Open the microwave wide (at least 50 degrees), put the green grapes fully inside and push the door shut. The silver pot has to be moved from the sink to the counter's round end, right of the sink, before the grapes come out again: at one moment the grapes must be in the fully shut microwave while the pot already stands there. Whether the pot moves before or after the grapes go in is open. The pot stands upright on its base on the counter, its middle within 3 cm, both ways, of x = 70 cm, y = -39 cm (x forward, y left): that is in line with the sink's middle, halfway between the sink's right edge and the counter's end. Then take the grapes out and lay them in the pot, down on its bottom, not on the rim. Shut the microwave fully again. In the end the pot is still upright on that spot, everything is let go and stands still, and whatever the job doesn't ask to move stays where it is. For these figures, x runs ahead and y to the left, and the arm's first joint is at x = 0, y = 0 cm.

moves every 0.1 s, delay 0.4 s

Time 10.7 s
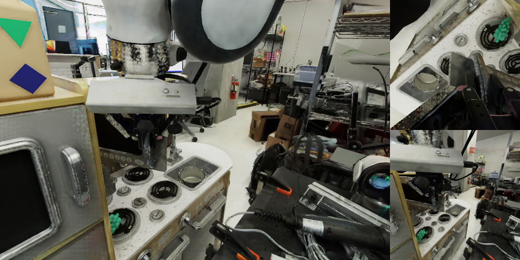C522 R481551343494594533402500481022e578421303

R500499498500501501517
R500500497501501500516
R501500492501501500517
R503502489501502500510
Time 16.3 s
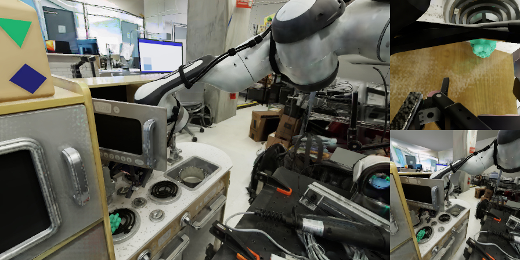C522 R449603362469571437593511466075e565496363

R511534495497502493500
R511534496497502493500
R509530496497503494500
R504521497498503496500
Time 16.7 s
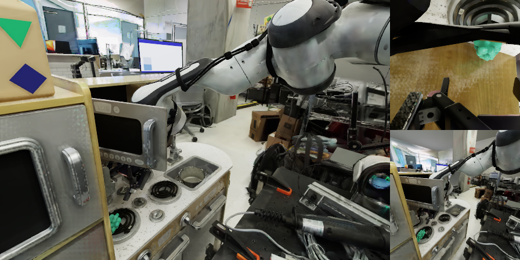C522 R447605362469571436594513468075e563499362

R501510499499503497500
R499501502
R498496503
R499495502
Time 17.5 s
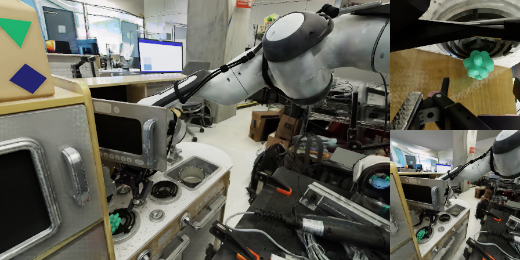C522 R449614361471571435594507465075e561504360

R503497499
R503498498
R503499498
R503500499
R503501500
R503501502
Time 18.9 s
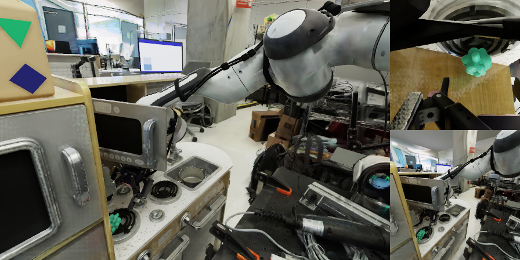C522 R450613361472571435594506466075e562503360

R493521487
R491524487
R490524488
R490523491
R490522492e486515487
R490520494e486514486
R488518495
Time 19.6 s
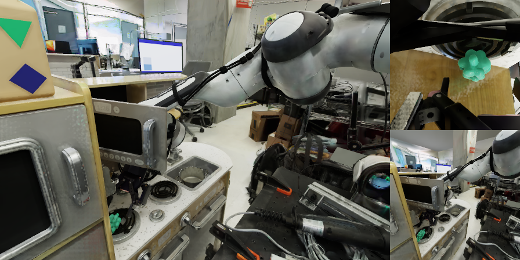C522 R450617356473571435594505467075e561505359

R488513497500500503493
R488510499500500504493
R489509501499501504488
R490508501499501504494
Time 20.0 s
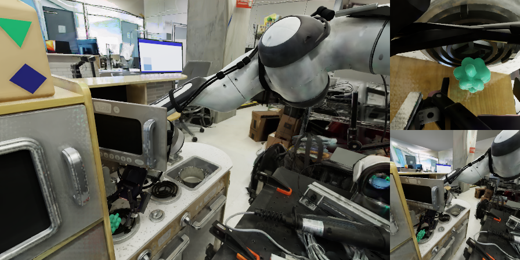C522 R450622353474572435594504466075e559506358

R491508501499501504460e491509491
R491508500499501504460e491509491
R491507500500500503460
R492505500500500503460
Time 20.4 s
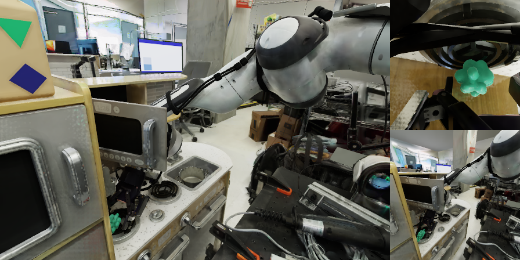C522 R449623352475572436594504467065e557507356

R493503501500500502460
R497503501500500501460
R500503502499500500460
R502503501499500500461
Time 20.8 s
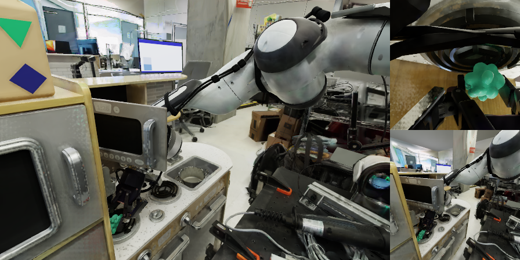C522 R448624352473571435594505466041e556507355

R503503500
R503503500
R503503500
R503503500
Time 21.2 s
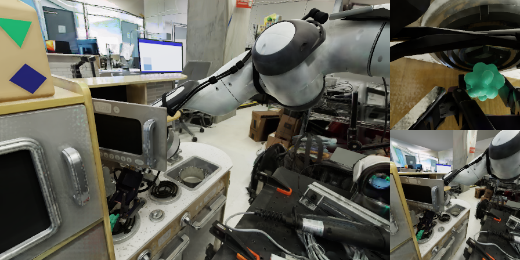C522 R446624353472571436594507466040e555508354

R505494504
R506485507
R506485507
R506485505
R506486503
R506487500
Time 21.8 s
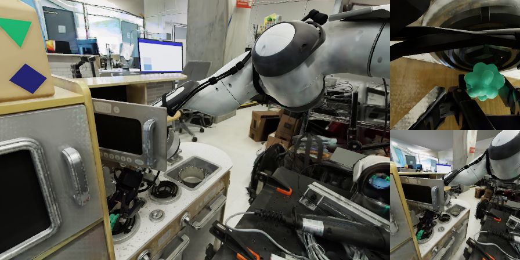C522 R446624353471571435594507466040e555509354

R506487499
R505487499
R506488498
R506490497
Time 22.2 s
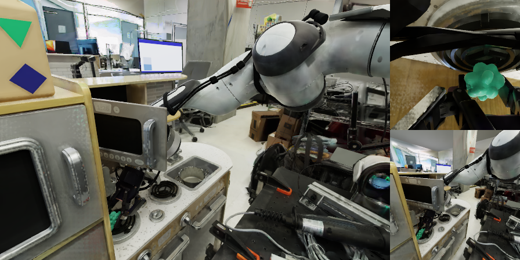C522 R446623355470571436593507465040e555509354

R506494496
R504498497
R502500497
R500501498
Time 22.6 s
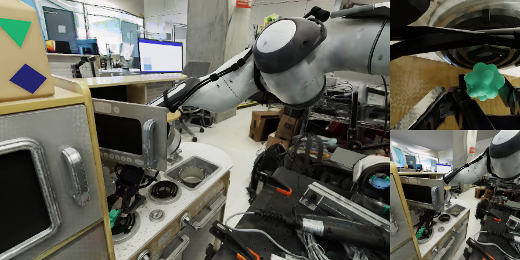C522 R446621355471571436594508466040e556507355

R498501499
R497501501
R497501502
R497501502
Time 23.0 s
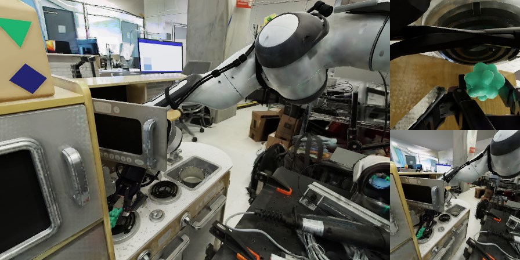C522 R448620354472570435594506467040e557505356

R497501502
R497501502
R498501502
R498502502
R498502502
R499502501
R499502500
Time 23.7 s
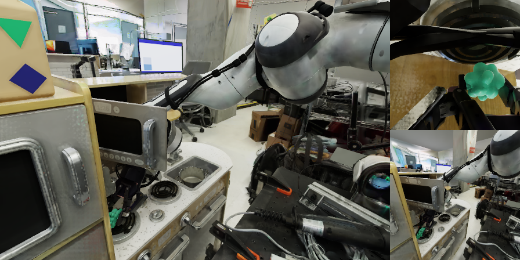C522 R448620354472570435594506467040e557505356

R499502499
R499502499
R498493505500506499490
R496483510500511499490
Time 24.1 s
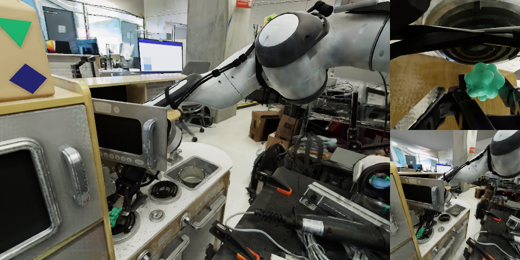C522 R448620355472571435594506466040e557505356

R496469517500518498490
R499456521499522497490
R504447523499525497490
R509443523499526496490
R513443520499526496490
R516445518498526496490
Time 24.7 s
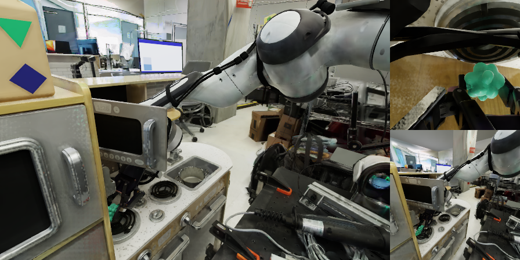C522 R445618357467571438591506458040e557504357

R518448517498526496490
R520449517499527496490
R520451518499527496490
R521451518499527496490
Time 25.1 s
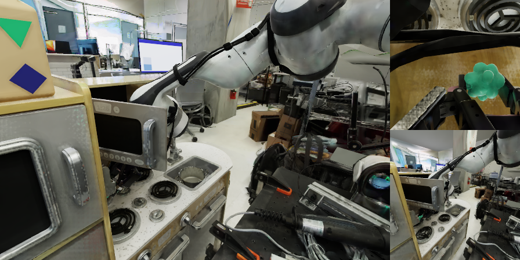C522 R441604367452571448577505436040e563491361

R521453519499527497490
R521454520499527498490
R521457522498527499490
R520460523498527499490
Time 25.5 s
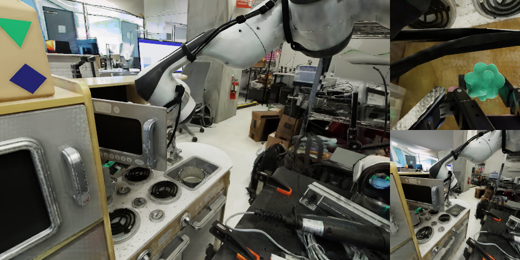C522 R441587375439570463554502416040e569476362

R518466526498527500490
R515470528498527500490
R510477531498526502490
R507482533498526503490
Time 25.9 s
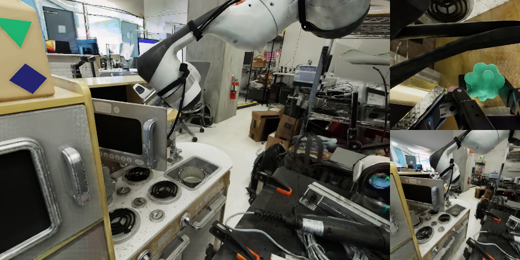C522 R441573383430568479529501404040e574467361

R502489537498526504490
R498495539497527506490
R491504541497526507490
R487510540498524508490
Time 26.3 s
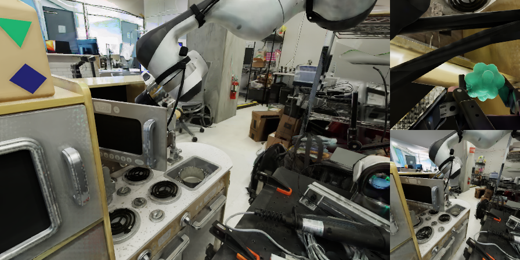C522 R441563392424565497503499400040e576463361

R488514535498520506490
R486516528499514504490e481535501
R484514522500510503490
R484511517501507501490
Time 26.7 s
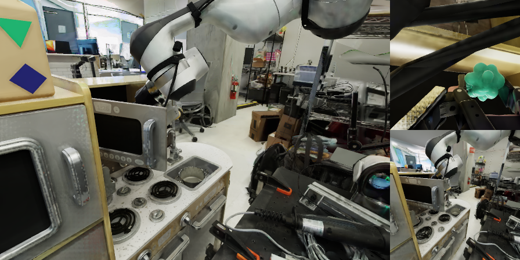C522 R440559403422561515478497402040e575467362

R486509515502505500490
R489508513502504500490
R492507511502504499490
R495509510502503499490
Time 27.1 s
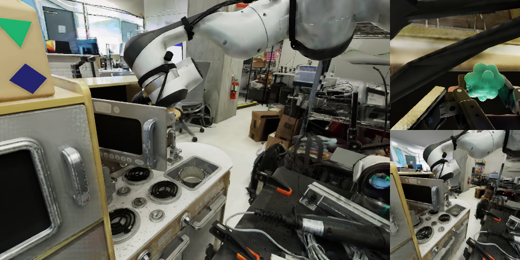C522 R436562409421557524466493406040e572477364

R496511509502502499490
R497511507
R499510506
R500509505
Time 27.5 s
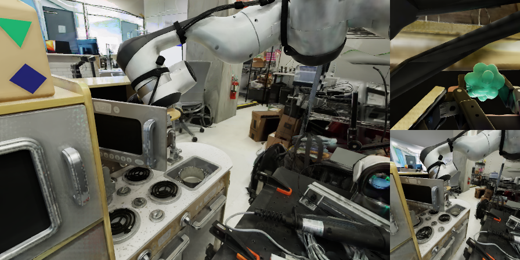C522 R432563412421556526464493407040e568480363

R501507505
R501506504e494498495
R501506503502501498523e494497495
R501506502501500498523
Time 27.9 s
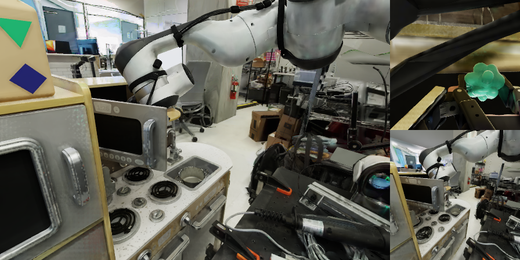C522 R430565413421556527463492407040e566482362

R502503500501500498523
R503500501500500498517
R503498501500500499507
R502496501
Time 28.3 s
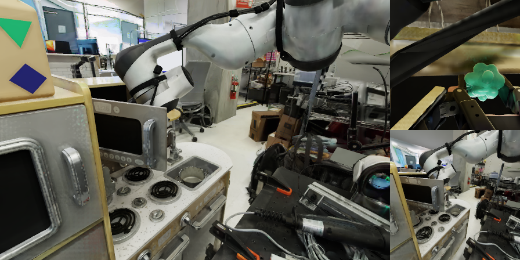C522 R430566414422555528462493408043e565483362

R501497499
R501500497
R501502496
R501503496
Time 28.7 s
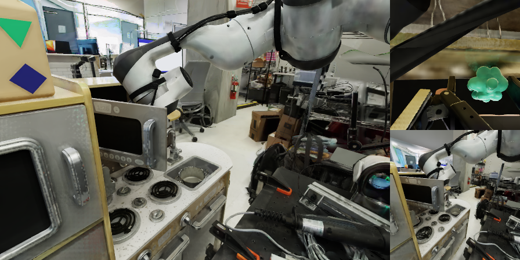C522 R430567414423556529462495408062e564483361

R501502497
R501501498
hold
hold
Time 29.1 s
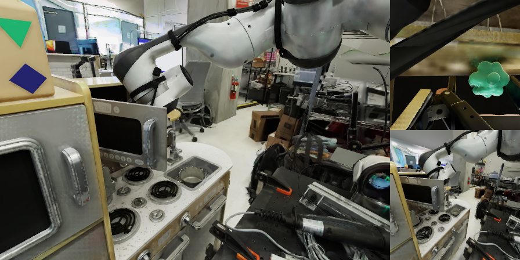C522 R430566415422556529462494408062e564482361

hold
hold
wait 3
R511490494499499499500
R521481487497498498500
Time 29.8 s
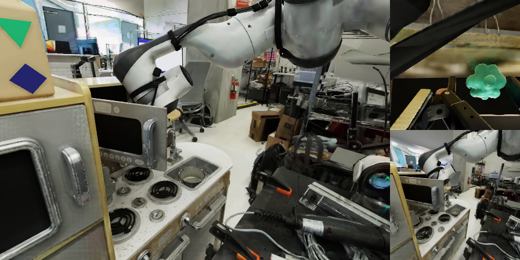C522 R430566414422557528462494408062e564482361

R531466474493496494500
R537454462488494490500
R540445451487494488492
R543440447488496486492
R534454458493498489460
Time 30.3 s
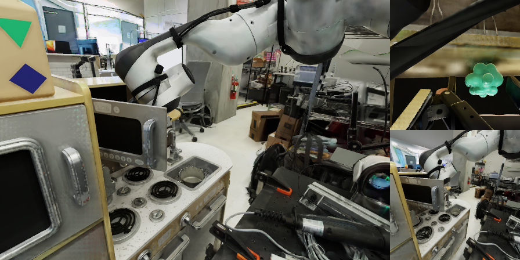C522 R433565412423558527462493408062e566477360

R534459454495500488460
R534463448495501488460
R535464439495502487460
R535459432496502487468
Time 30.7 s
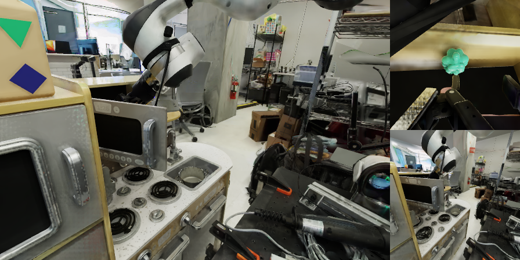C522 R440554403426566514467483407054e569456353

R531462433498502488477
R528469437499502489487
R526477442500502490500
R518488456501500492500
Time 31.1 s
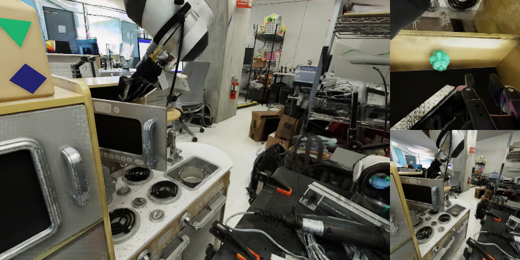C522 R450541392434575511463481409023e571436334

R516492457502500493500
R513492455503501493500
R513491449503501493500
R508493455503500495500
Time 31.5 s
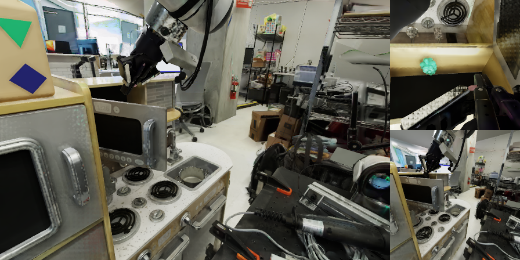C522 R459528375443582512455482412000e579423314

R509493452504500496500
R510495452505501496500
R512496447506502495500
R508498454505500496500
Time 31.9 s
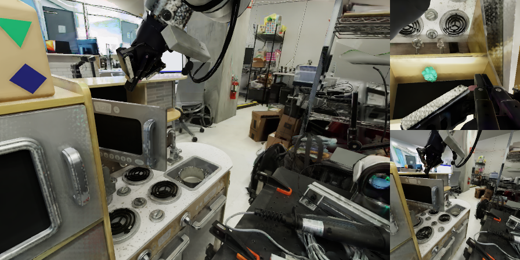C522 R464524366449585516449486415000e586419307

R507503453506501497500
R506509451508502497500
R505513452508502497500
R500521462507500498500
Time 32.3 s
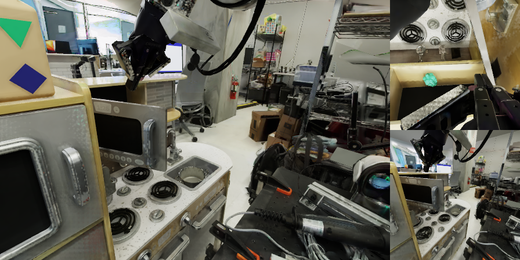C522 R469522355454586522443490418000e593417302

R495527474505498499500
R490532485504496499500
R485537489502495499500
R481536497501494500500
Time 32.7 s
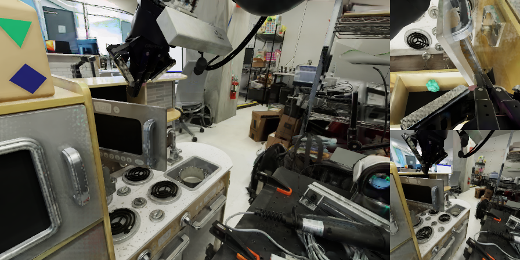C522 R473524345457586529438496422000e597416298

R477533504499493501500
R477522516499492502500
R479514525499492502500
R482508532499492502500
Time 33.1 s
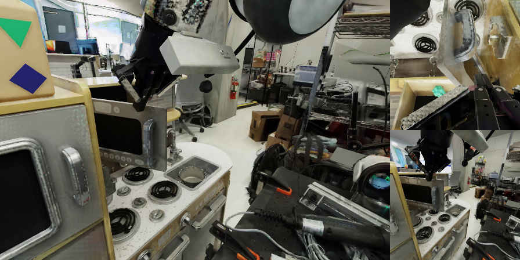C522 R477531344460585535435501424000e595416299

R481506520500490501500
R481506521500490501500
R480506522500490501500
R480507528500490502500
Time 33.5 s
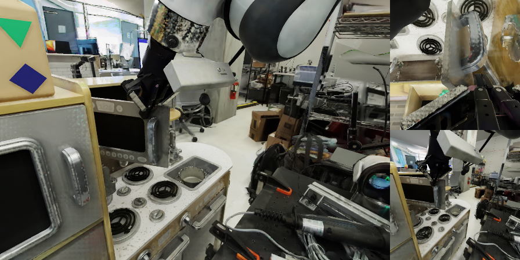C522 R477536352461585536433500426000e591417304

R480507521500489502500
R477508524500489502500
R474508526501490502500
R471508532501490502500
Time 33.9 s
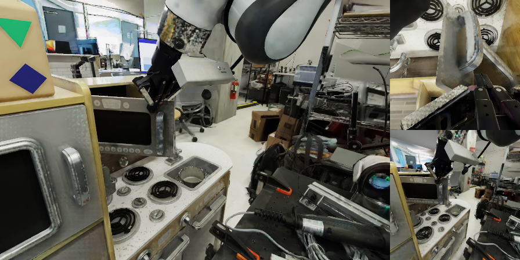C522 R479536363460584536433500426000e590418307

R470508524501490502500
R467509525501490502500
R463509527501490502500
R460508532501490502500
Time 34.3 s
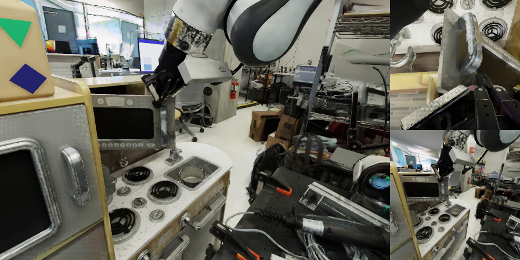C522 R480536374460584537433500426000e588419312

R461508523500490502500
R457509524500490502500
R454509525501490502500
R450509530501490502500
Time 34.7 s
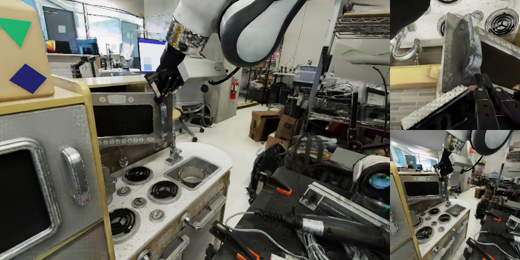C522 R478536386459583538433501426000e586421317

R455509522501491502500
R453510522501491501500
R453510519501492501500
R456509514501492501500
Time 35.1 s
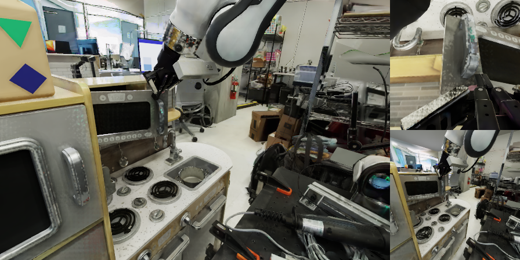C522 R474535396458582537434500425000e583425323

R457509512500492501500
R459509509500492501500
R463509505500492501500
R465509503501492501500
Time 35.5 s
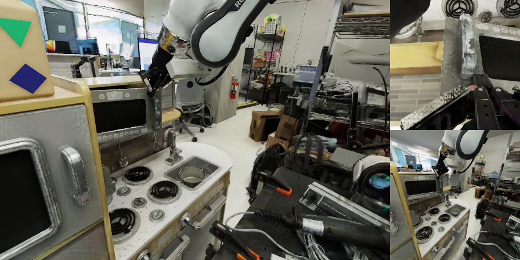C522 R468536405456582538434500425000e579429330

R466509502501492500500
R469509498500492500500
R469509498500492500500
R469508497500493501500
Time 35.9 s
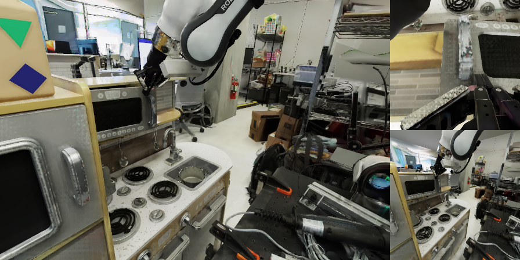C522 R463536410456581538435500424000e577432334

R471508496500493501500
R471508496501493500500
R471509496501493500500
R470509496501492500500
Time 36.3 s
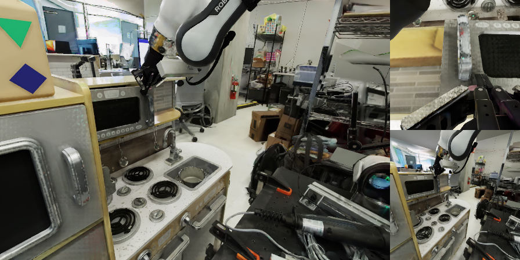C522 R461536412456581538435500424000e576434335

R469509496500492500500
R471509494500492500500
R473509493500493500500
R475509492500493500500
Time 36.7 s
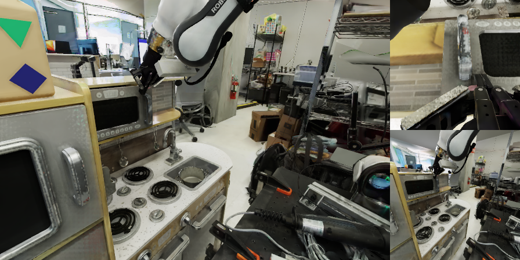C522 R459536414455581538435499424000e575435336

R477509491500493500500
R477509490500493500500
R477508490500493500500
R480508492500494500500
